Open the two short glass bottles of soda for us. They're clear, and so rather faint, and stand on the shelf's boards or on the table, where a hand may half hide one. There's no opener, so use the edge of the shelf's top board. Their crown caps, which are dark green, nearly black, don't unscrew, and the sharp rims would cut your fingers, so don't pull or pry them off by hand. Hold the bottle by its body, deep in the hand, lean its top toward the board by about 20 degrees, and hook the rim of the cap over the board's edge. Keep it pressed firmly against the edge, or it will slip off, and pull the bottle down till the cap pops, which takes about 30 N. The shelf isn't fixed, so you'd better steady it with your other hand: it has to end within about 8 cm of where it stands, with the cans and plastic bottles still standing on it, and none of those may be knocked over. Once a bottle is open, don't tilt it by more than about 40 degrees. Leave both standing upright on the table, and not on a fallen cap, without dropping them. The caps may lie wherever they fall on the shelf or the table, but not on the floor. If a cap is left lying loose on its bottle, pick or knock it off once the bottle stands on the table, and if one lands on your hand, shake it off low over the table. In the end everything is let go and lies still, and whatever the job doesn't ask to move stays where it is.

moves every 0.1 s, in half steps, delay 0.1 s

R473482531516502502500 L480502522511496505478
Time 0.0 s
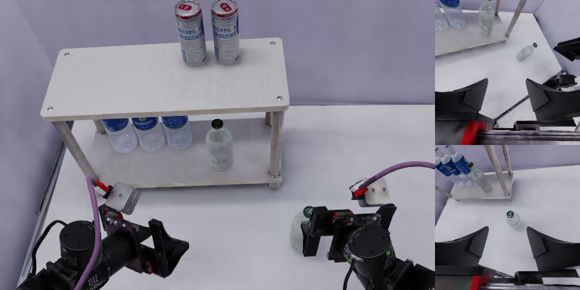C553 R536685341480540590597522512088 L463680337558541570581464453088

R448462561533506507500 L460506544521492510478
R412464589543506506500 L425512573530480515484
R393472603549506503500 L404510593538472519500
R387488605548506501500 L393502603544468520500
R391492601548506501500 L390498607546468522500
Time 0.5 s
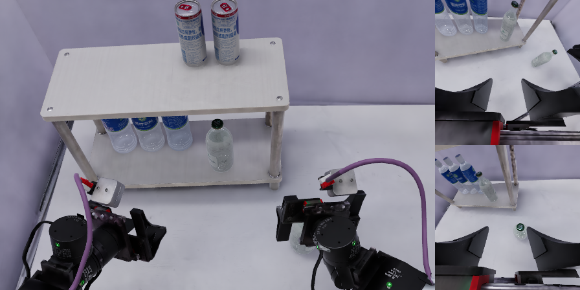C553 R523686352481529594597517515088 L450686347543540581590474466067

R397494596551506503500 L388492609548466522500
R400502590549506503500 L384490613548464524500
R404520585545504504500 L384488611549462526500
R407528579542504502500 L382482612551462527500
R409532583538502502500 L380482610549460526500
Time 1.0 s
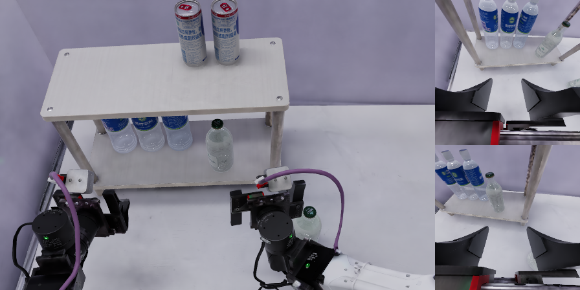C553 R504701370482514597598505517088 L428694365514529595599489489067

R408530587536500503500 L378484608547460526500
R424522584529500505500 L399494598536466521500
R439518580522500504500 L420498586528474517500
R462502566517500506500 L448494567521484512500
R476490561513500507500 L465484556519490510500
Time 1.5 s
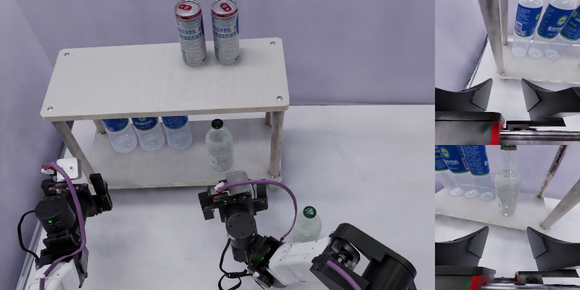C553 R489718384482506598598497518088 L410707383492524597600499508067

R488484543511500507500 L476474540515494509500
R491482531509500507500 L485468534513496507500
R490482519507498505500 L488456525515498507500
R489482513507498505500 L490454523515498507500
R491482511507498505500 L490458519515498505500
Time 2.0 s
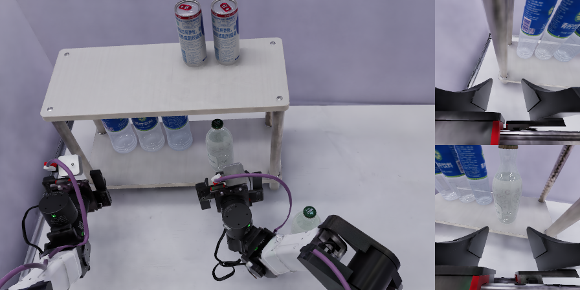C553 R488719390484503599599498516088 L408710387490523597599500511067

R493484509507498505500 L492460517513498505500
R493486509504498504500 L492462517513498505500
R493486509504498504500 L492462517513498505500
R493486509504498504500 L491464515511498505500
R495490507 L495476509508498503500
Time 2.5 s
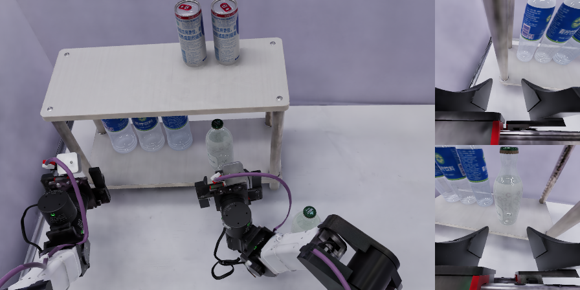C553 R487717390484502599599499516088 L407707388489520597599501511067

R498494502 L496490502
hold
L500504498
L502506498
L500506498
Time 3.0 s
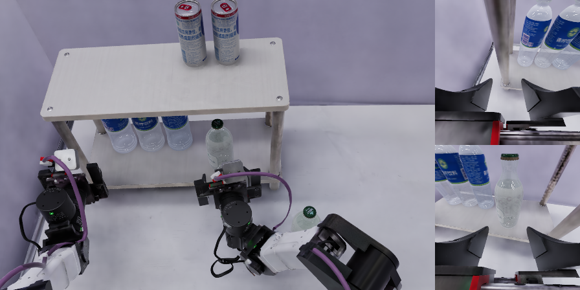C553 R487716391483500599599500517088 L406705389488517598599502512067

L502506498
L502506498
L502506498
L502506498
L502506498
L502506498
L502506498
L500506498
L500506498
L500506498
L502506498
L502506498
R496506518498498498500 L497502510
R489510537498496496500 L492498525502500502500
R484510566 L488496541
R480512586496498496500 L485484558508500501500
R480518590495498494500 L484466564512498503500
R482520586493498495500 L484460560514498503500
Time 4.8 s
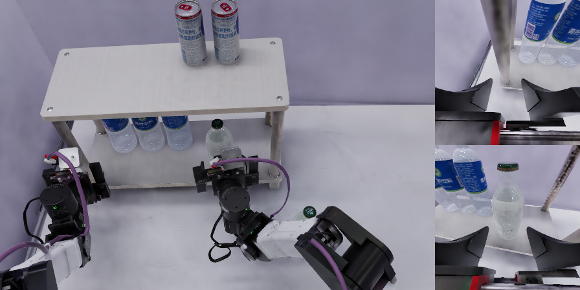C553 R485715401483499599599501517088 L405710393488522597599502512067

R483520570495498494500 L486460547512498503500
R485518558496498496500 L489464537510500501500
R488518539 L491466529510500501500
R489514529 L492468523510500501500
R492512521 L494472519508500501500
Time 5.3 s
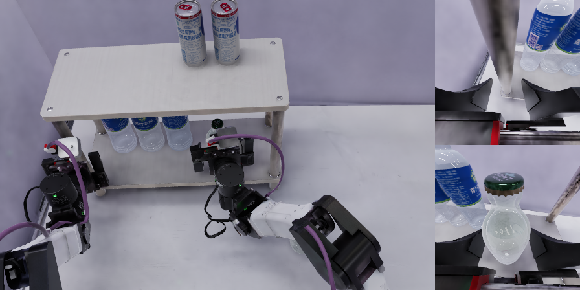C553 R484715413484499599599501516088 L404709399487520597599502512067

R491510515498498498500 L494470517508500501500
R495512511 L496468516508500501500
R495516507 L495468515508500501500
R495514507 L495470515508500501500
R497512506 L495474513508500501500
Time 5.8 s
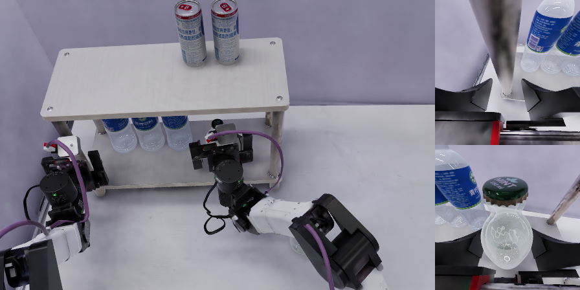C553 R483715415483499599599501517088 L404708400487519597599502513067

R497510506 L497484506
R496510504 L498494502
R498508502
R498504500
hold
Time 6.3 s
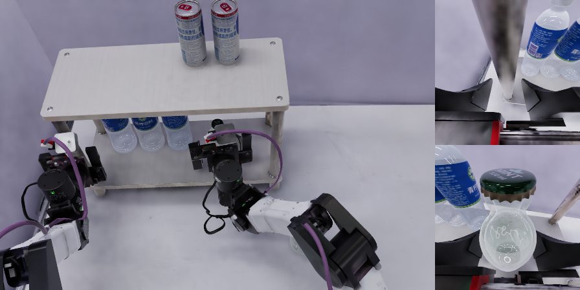C553 R483716416483500599599500517088 L403706401487516598599502513067

hold
hold
R500500500500500500460 L502502500498500498460
R500500500500500500460 L502502500498500500460
R500498500500502500460 L502502500498500500460
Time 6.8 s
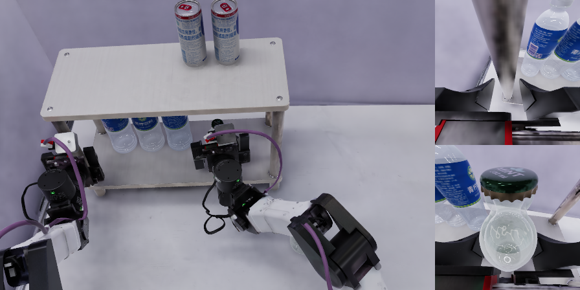C553 R483716416483500599599500517068 L403706401487516598599502513043

R500500500500500500460 L502502500498500500471
R500500500500500500460 L500502500498500500476
R500500500500500500460 L500502500498498500477
L500502500498498500477
L498502500498498500477
R496450502511500509490 L496502498
R494400505520500518490 L496502498
R494402505520500518490 L498502498
R494404505520500518490 L498502496
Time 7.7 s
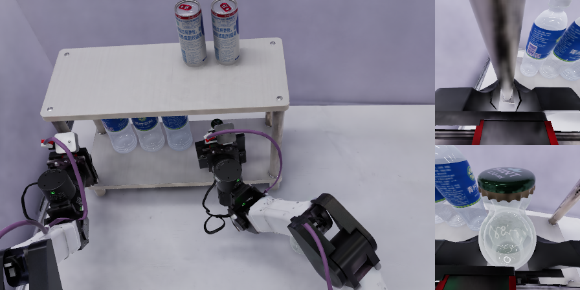C553 R483716416483500599599500517058 L403706401488516598599502512024

R494404505520500518490 L496502496
R494404505520500518490 L496502496
R494404505520500518490 L496502496
R496404504520500518490 L498502496
R507414471515504515490 L498502496
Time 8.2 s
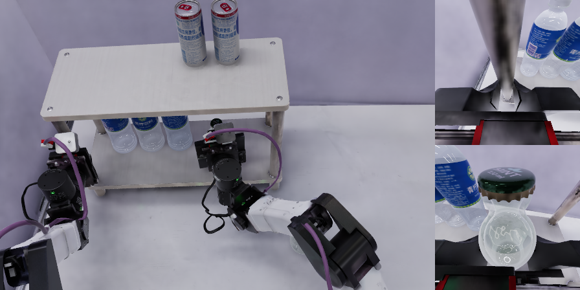C553 R482716416483500599599500517058 L403706401488516598599502512024

R520426436511506511490 L498502496
R533440386505508508490 L496500496
R540448350501510508490 L496502496
R539450336488512505490 L496502496
R545454337474514500490 L498502496
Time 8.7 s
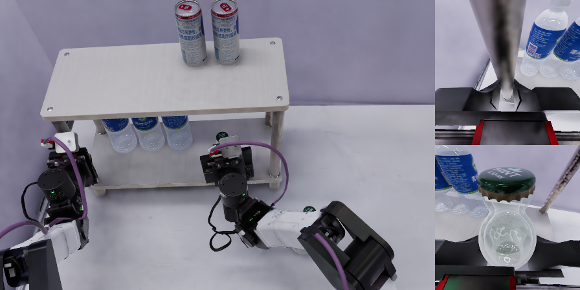C553 R487715398484506599599496516058 L403706401488516598599502512024

R554450372464518499490 L498502496
R567456403455524494490 L498502496
R570470431451526491490 L498502496
R571488445444528485490 L498502496
R564482454446526483490 L498502496
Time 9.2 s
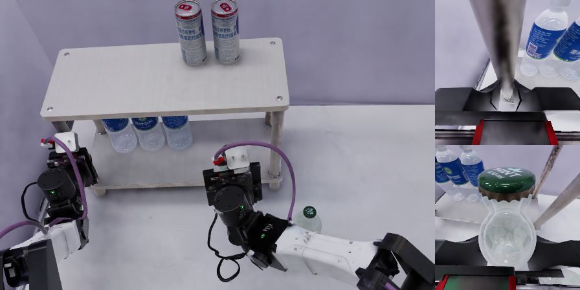C553 R491702380488524596599500512058 L403706401488516598599502512024

R562466456448524485490 L498502496
R555444471461520488490 L498502496
R547428488469518493490 L498502496
R536436503484514496490 L498502496
R525452512489510495490 L498502496
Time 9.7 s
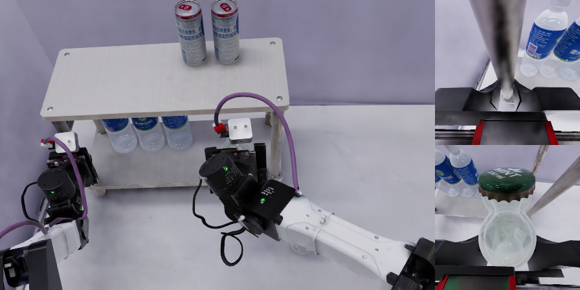C553 R495688377496545589600500504058 L403706401488516598599502512024

R517492512493508493490 L498502496
R511516511493508491490 L498502496
R509530509493506491490 L498502496
R509532507493506493490 L498502496
R509526507495506494490
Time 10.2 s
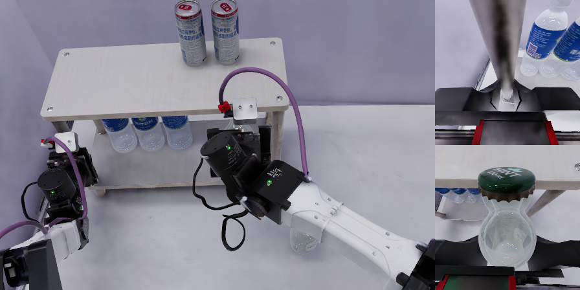C553 R496680379497546589600501503058 L403706401488516598599502512024

R511520507497508494490
R509520507497508494490
R509520507497508494490
R509518507499508494490
R511514505500506496490
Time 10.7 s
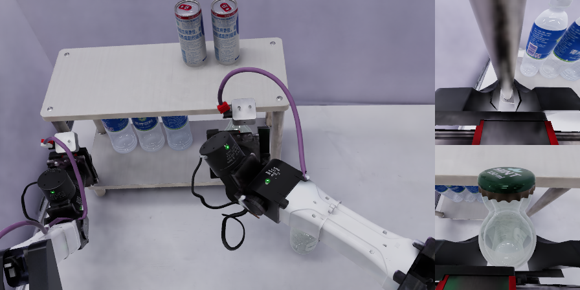C553 R496682379497548588600501503058 L403706401488516598599502512024

R513504505502506496490
R512498503502506498490
R510498501 L500502496
R506500499 L500502496
L498502496
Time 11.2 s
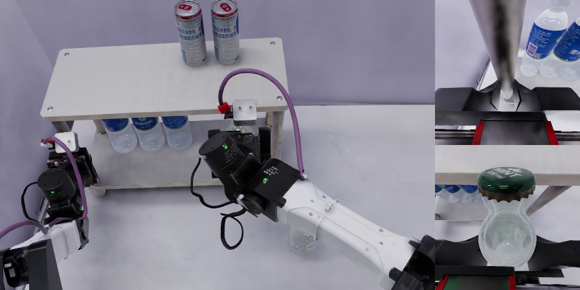C553 R497683380501548588600499500058 L403706401488516598599502512024

L498502496
L498502496
L498502496
R492498523506498499490 L499522490492498499490
R484498548510496501490 L498542484486498497490
R496504565510500501490 L502570474473498494490
R509508575510504503490 L505598463463498493490
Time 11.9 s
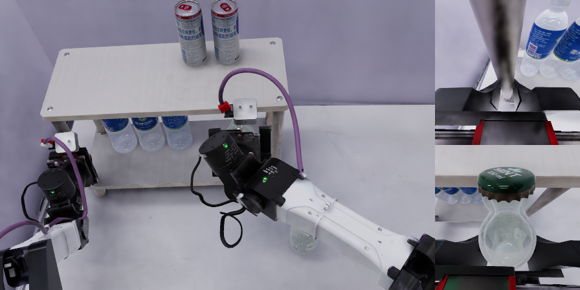C553 R497684382502547588600499499058 L403706401488516598599502512024

R521522568504506500490 L508620453455500492490
R528532562500506498490 L509640443447500489490
R525528554500506500490 L509638443447498491490
R523526550 L511638443449500491490
R514520537498502500490 L511638443449500491490
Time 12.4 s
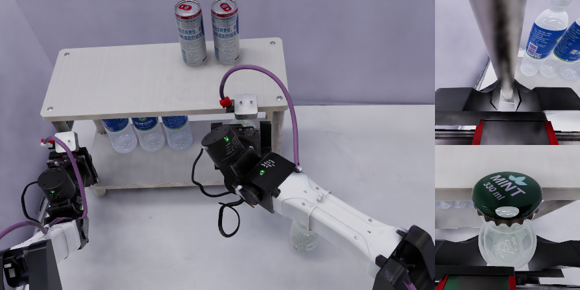C553 R499687387505546589600497496058 L403706401487517598599502512024

R504514524498498500490 L509638443449500491490
R504514524 L511638443449500491490
R504516526 L511638443449500491490
R504516526 L511638443449500491490
R504516526 L511638443449500491490
R504516526 L511638443449500491490
R504516526 L511638443449500491490
R504516526 L511638443449500491490
R504516526 L511638443449500491490
R503558508489494493490 L511638443449500491490
R503602492481490486490 L511638443449500491490
R503608488478490484490 L511638443449500491490
R506612483474488482490 L511638443449500491490
R529668467458484464490 L511638443449500491490
R547738447444478443490 L511638443449500491490
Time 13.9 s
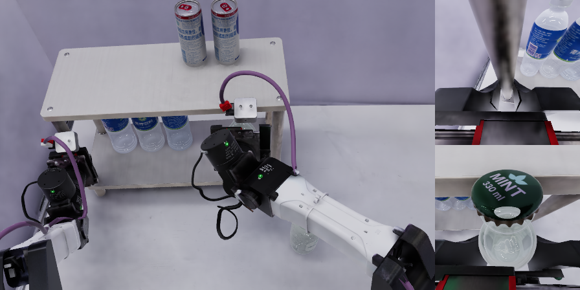C553 R498689388505543590600498495058 L403706401487517598599502512024

R534694459453480454490 L511638443449500491490
R519644470463484465490 L511638443449500491490
R506584481474488480490 L511638443449500491490
R488492497498490502490 L511638443449500491490
R484466502505492508490 L511638443449500491490
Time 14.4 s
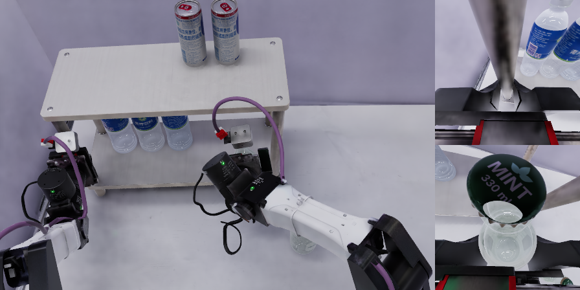C553 R503713384511557582598479501058 L403706401487517598599502513024

R484466502505492508490 L511638443449500491490
R484468502505492508490 L511636443449500491490
R484468502505492508490 L511638443449500491490
R486468501505492508490 L511638443449500491490
R488468501505494508490 L511638443449500491490
R492470501505496506490 L511638443449500491490
R494478501504498504490 L511638443449500491490
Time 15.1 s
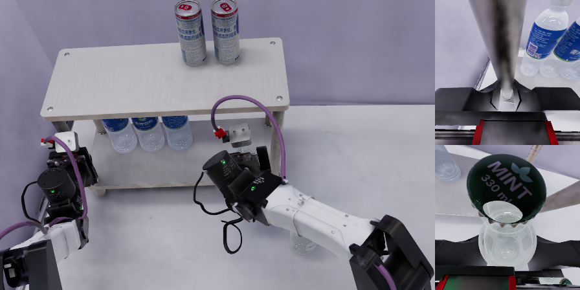C553 R502711384508556582598481504058 L403706401487517598599502513024

R496488502 L511638443449500491490
L511638443449500491490
R502508500 L511638443449500491490
R502508500 L511638443449500491490
R502508500 L511638443449500491490
R502508500 L511638443449500491490
R500508498 L511638443449500491490
R500508498 L511638443449500491490
R502508500 L511638443449500491490
R502508500 L511638443449500491490
R471498507523506514490 L510612453459500492490
R439488514549512528490 L507586463469500495490
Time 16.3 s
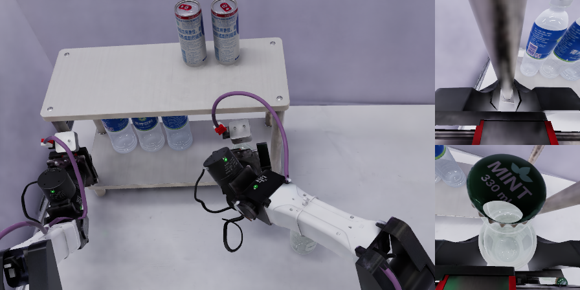C553 R501708385506554584598483504058 L403706401487517598599502513024

R411506496564514534490 L506562473478500496490
R395524472570514538490 L502538482488500497490
R394546460565512534490 L501516490496500500490
R404570457559512529490 L500496498504500502490
R430600464542510516490
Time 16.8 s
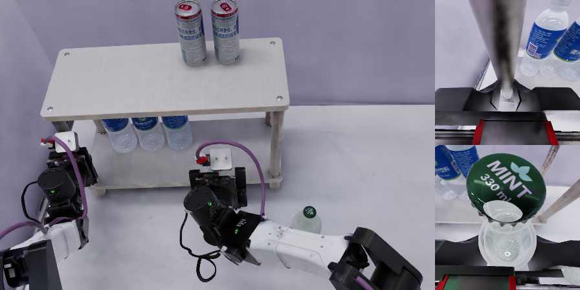C553 R483710380499525597600500501058 L403706401487517598599502513024

R455614470531508507490
R482612480516506500490
R501608486508504495490
R515586491499504490490
R519572490495502486490
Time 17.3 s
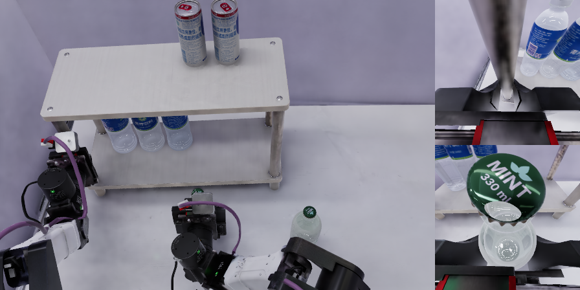C553 R473728376500511599600503500058 L403706401487517598599502513024

R523572488492500481490
R527580483490498477490
R534600479485498469490
R540618476480496464490
R534606479483496467490
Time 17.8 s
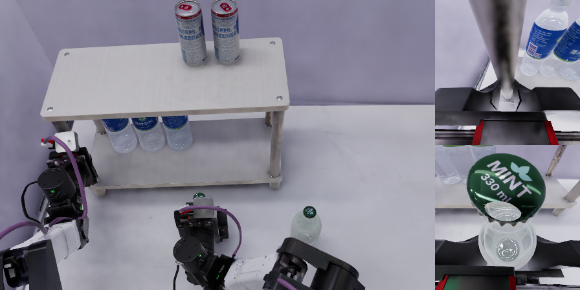C553 R474733375501512599600499499058 L403706401487517598599502513024

R530590481485496471490
R528586481485496471490
R528586481485496471490
R528586481485496471490
R528588481485496471490
R528586481485496471490
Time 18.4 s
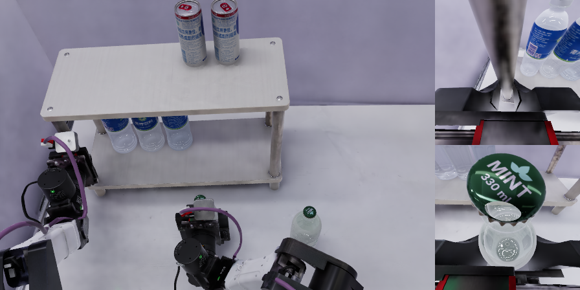C553 R475734375501512599600498499058 L403706401487517598599502513024

R526584481485496471490
R526584481483496471490
R525582484483498471490
R525584484483498469490
R507544489491498487530
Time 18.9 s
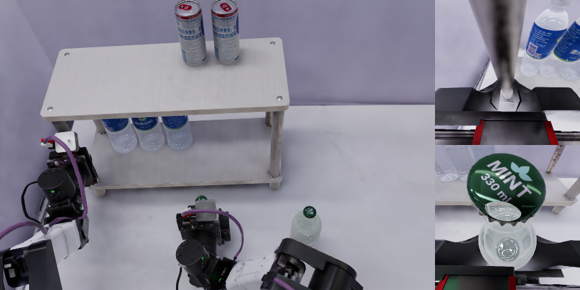C553 R475734375501511599600500499058 L403706401487517598599502513024

R487504495499496506530
R487506495498496504529
R486494497501496508500
R492492477499500508500
R500494458499504506500
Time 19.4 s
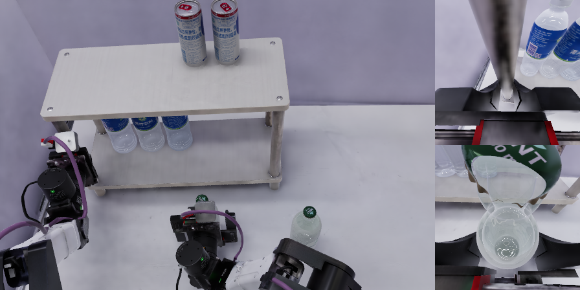C553 R475736375501512599600498499087 L403706401487517598599502513024

R507488421494506505500
R514474394490510501500
R523436379491510507500
R531398379493512515500
R575402402500518518500
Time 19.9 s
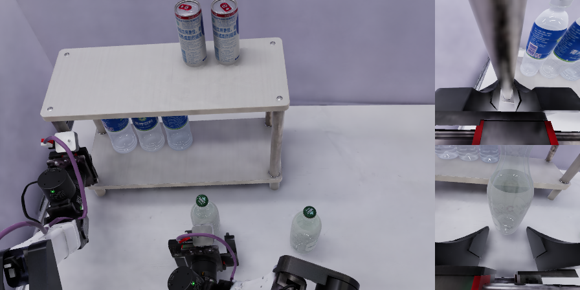C553 R476737358501518598600494500087 L403706401487517598599502513024

R618426427506524518500
R660464449507528509500
R677482461508530503500
R676478475510530503500
R671466486513532505500
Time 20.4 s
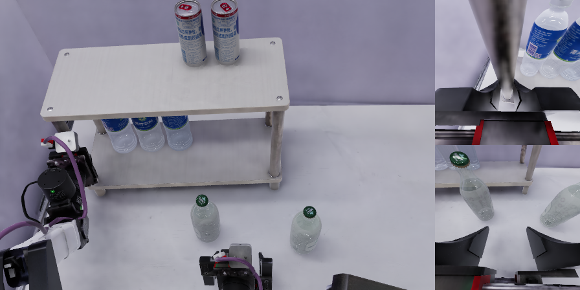C553 R497728344508518598600498492087 L403706401487517598599502513024

R653464500515532505500
R635466509514530503500
R606474512512526501500
R581478510510520501500
R551478509508516503500
